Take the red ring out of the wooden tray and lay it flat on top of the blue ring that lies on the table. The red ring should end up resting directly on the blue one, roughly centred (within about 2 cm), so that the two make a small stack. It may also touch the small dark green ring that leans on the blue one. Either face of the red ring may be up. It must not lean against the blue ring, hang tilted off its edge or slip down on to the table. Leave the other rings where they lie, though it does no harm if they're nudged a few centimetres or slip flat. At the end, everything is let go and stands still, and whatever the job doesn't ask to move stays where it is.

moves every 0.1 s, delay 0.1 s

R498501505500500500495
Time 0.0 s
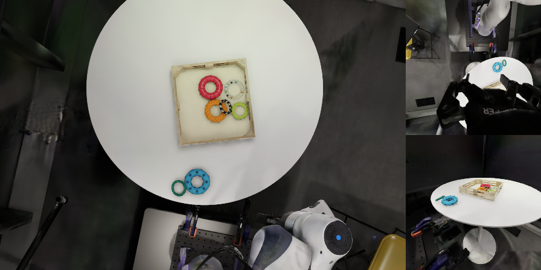C586 R549791202478597492405480523087e498724106

R495502511500500499495
R488506527500500499491
R482509542501500498495
R473515562501501498491
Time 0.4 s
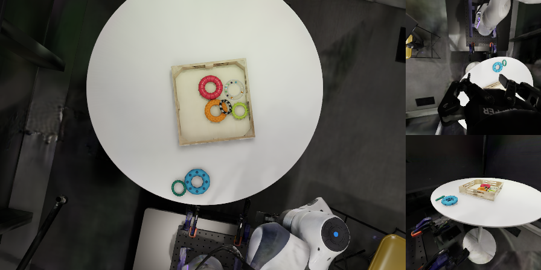C586 R547791204479597492404481522079e499724108

R468520575501501497495
R464524584501501497491
R464526589501501497495
R465526591501501497491
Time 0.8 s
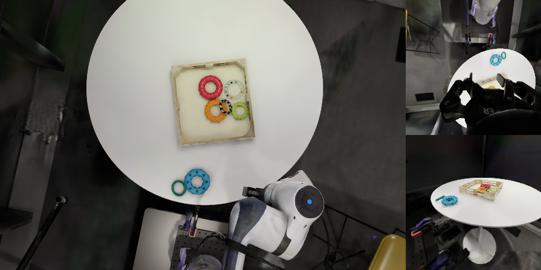C586 R538798224483598493403484520069e501721118

R466527592501502497495
R466528592502502496491
R466529593502502496495
R465531592502501496493
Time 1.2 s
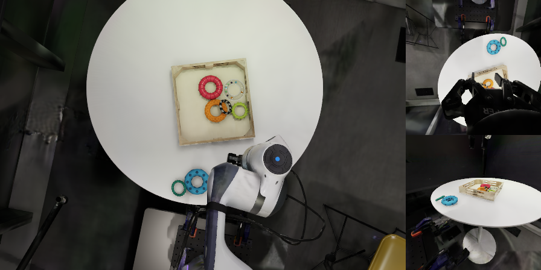C586 R527807248488599495403489519059e504719137

R465533592502501496500
R466535592502501496500
R467537592501502496500
R468540592501502496500
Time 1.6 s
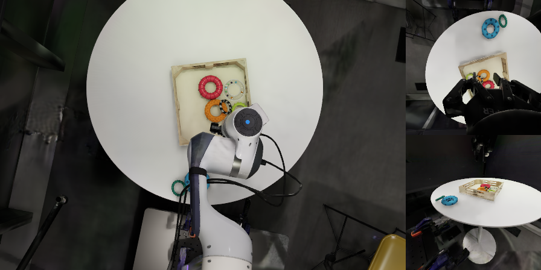C586 R516817272492600497402493518054e504722158

R470542592501501495500
R472546589502501495500
R473548587502501495500
R476546578502501495500
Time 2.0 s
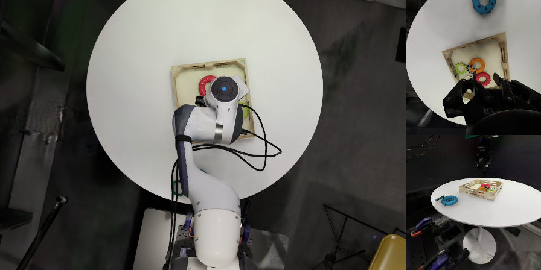C586 R505831295495600498402496518054e502731179

R480544571502501495500
R485538559502501496500
R489532549502501497500
R493522537502502498500
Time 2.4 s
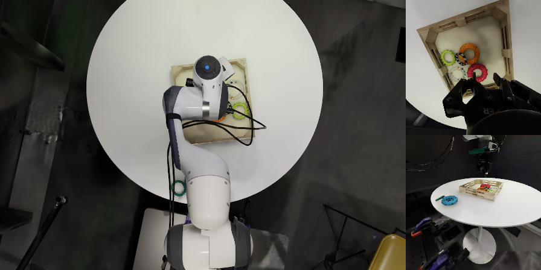C586 R499845311498600498402499518054e500744196

R496514529502502498500
R499505520
R500499515
R500496510
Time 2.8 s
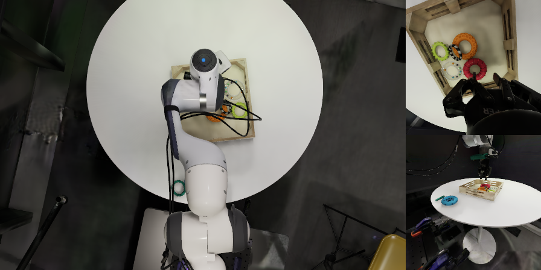C586 R497851317499600499402499518054e499751202

R501496508
R501496506
R501497505
R500498504
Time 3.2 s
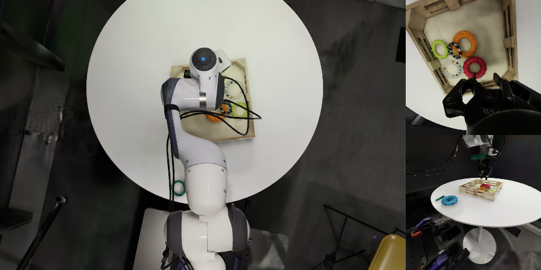C586 R497850319499600500402499519054e499752202

R499499502
hold
hold
hold
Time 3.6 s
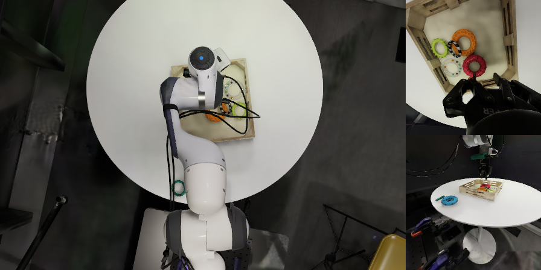C586 R497850320500600500402500519054e499752203

hold
hold
hold
hold
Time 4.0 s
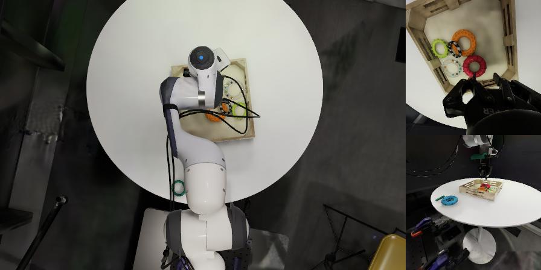C586 R497850320500600500402500519054e499753203

R499504498
R497508497
R496518496
R495527495500499500500
R495531496
R497533498
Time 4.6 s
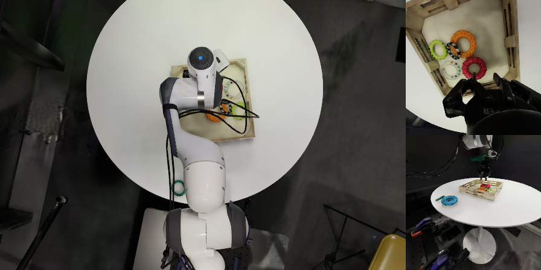C586 R496854319500600498402501519054e498754204

R498530499
R499527499
R499523499
R499521500
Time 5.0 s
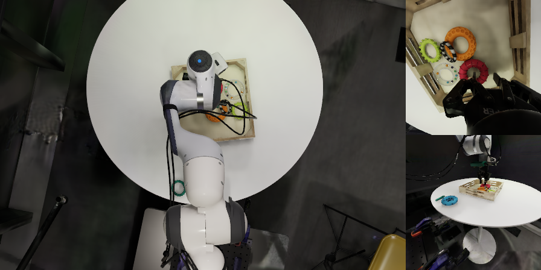C586 R496864318500600498402501519054e498757206

R499516500
R499512500
R500507500502500500489
R500504499502500500489
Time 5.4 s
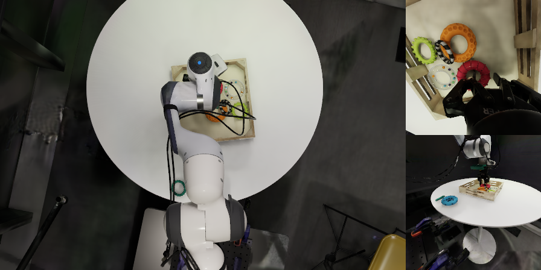C586 R496867318500600497402501519052e498758207

R500502499502500500460
R500501499502500500460
R500500499502500500460
R500500498502500500466
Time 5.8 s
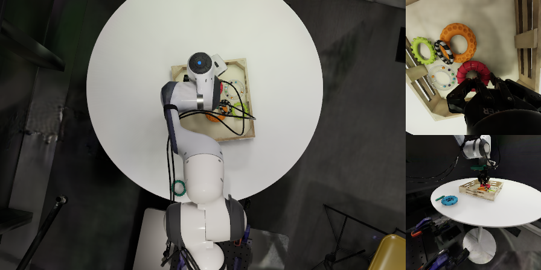C586 R496867318500600498402501519031e498759207

R500500498502500500471
R500500498502500500471
R500500497502500500471
R500500497
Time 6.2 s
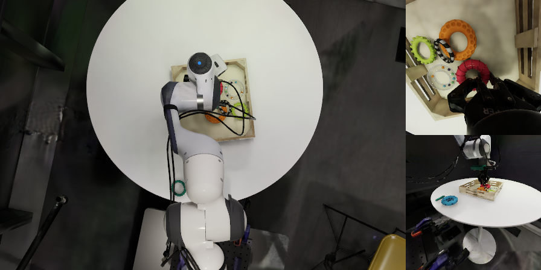C586 R496868319500600498402501519028e498758207

R500500497
R500500497
R500500497
R500500497
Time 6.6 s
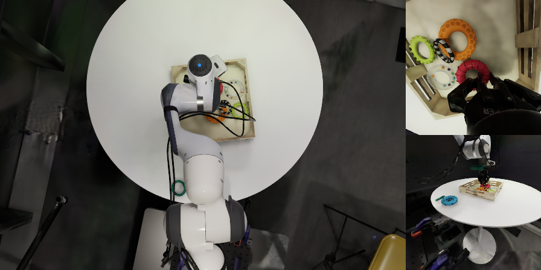C586 R496867319500600500402500519028e498758206

R500500497
R500500497
hold
hold
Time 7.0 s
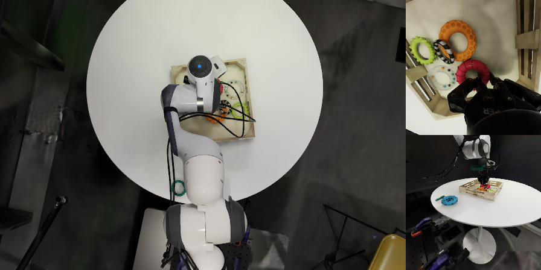C586 R496868318500600500402500519028e498757206

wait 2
R500495500
R500490500
R500476499
R500463498
R498450489499501500490
R497442481
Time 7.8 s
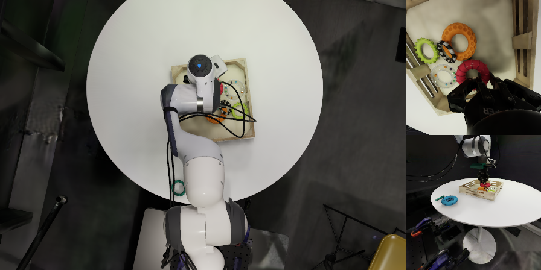C586 R496861318500600500402500519028e498753203

R494448460499502500490
R493458442499503500490
R491472423499504500490
R490481411499505500490
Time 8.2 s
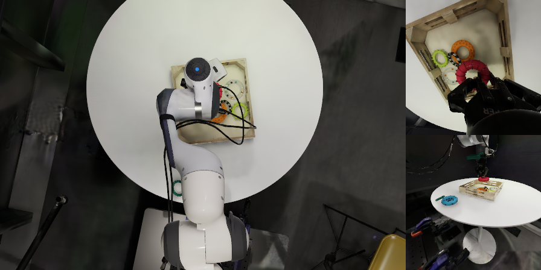C586 R493848306500600498402500522028e498742193

R490488404501505500490
R490491401502505500490
R491494400502505500490
R491495401503506500490
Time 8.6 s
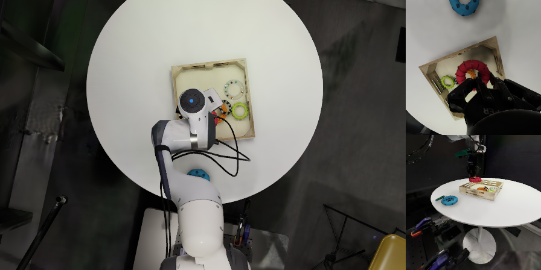C586 R490847282500600496403501526028e498729177

R491496405503506500490
R490497410504505500490
R491498421504505500490
R491499431504504500490
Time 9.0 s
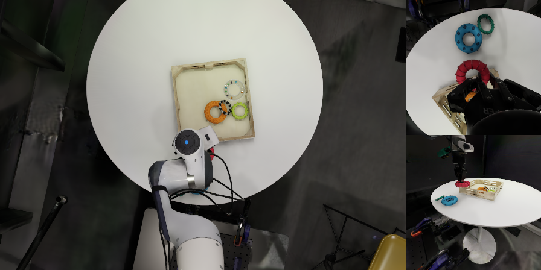C586 R487849254500600495405501532028e499721156

R493499447504503500490
R494498460504503500490
R495497476505502500490
R495495488504501500490
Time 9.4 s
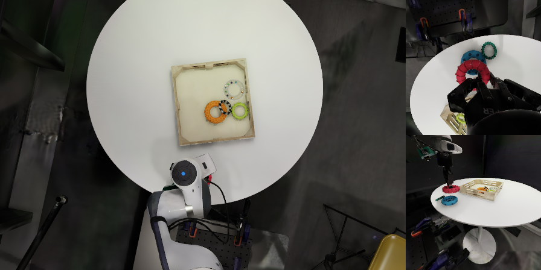C586 R485851234500600495406502535028e500719141

R496493499504500501490
R497492507504500501490
R497492512504500501490
R496492513503500501490
